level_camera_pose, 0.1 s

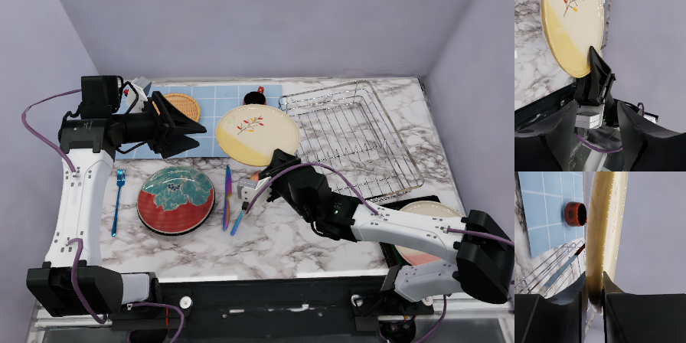R 47 722 464, -55 28 79, -2 -95 31, 11. L -129 611 448, 76 45 47, 42 -89 18, 44. Camera 953, 1 86 50, 100 -1 0
R512681366445528579498405531011 L468653362576545547542411518044

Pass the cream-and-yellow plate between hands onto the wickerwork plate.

R510671365440514579510404524000 L468653362576545547542411518045
